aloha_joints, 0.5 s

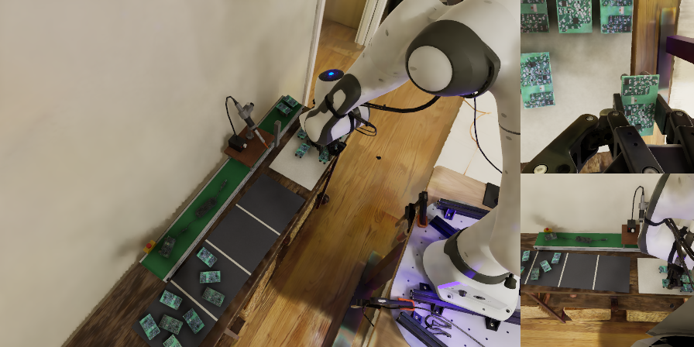R joints -16 39 -8 -125 8 156 -117, 438 -221 81, -16 2 -99, -98 5 16, 34. Camera 311 430 993, 27 -43 -86, -85 -53 0
[-0.286, 0.674, -0.131, -2.186, 0.136, 2.718, -2.039, 0.38]

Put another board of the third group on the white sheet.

[-0.310, 0.797, -0.112, -2.103, 0.140, 2.785, -2.065, 0.00]
